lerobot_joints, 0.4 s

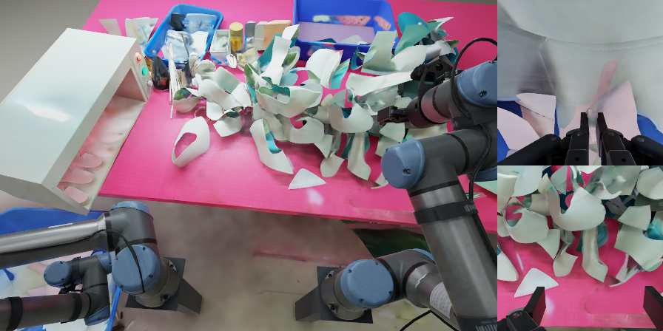R joints -73 -54 -112 -76 82 15, 376 -373 415, 47 -1 -88, -3 -100 0, 87. L joints 24 -160 -140 48 80 209, 17 721 -247, 5 33 -94, -99 15 0, 9. Camera -140 3 1012, 51 2 -86, 6 -100 1
{"right_j1.pos": -73.0, "right_j2.pos": -54.2, "right_j3.pos": -112.1, "right_j4.pos": -76.5, "right_j5.pos": 81.7, "right_j6.pos": 15.5, "right_grip.pos": 100, "left_j1.pos": 23.6, "left_j2.pos": -160.3, "left_j3.pos": -140.3, "left_j4.pos": 47.6, "left_j5.pos": 79.6, "left_j6.pos": 209.4, "left_grip.pos": 10}

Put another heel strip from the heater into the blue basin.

{"right_j1.pos": -73.0, "right_j2.pos": -54.2, "right_j3.pos": -112.1, "right_j4.pos": -76.5, "right_j5.pos": 81.7, "right_j6.pos": 15.5, "right_grip.pos": 100, "left_j1.pos": 23.6, "left_j2.pos": -160.2, "left_j3.pos": -140.4, "left_j4.pos": 47.5, "left_j5.pos": 79.6, "left_j6.pos": 209.5, "left_grip.pos": 3}
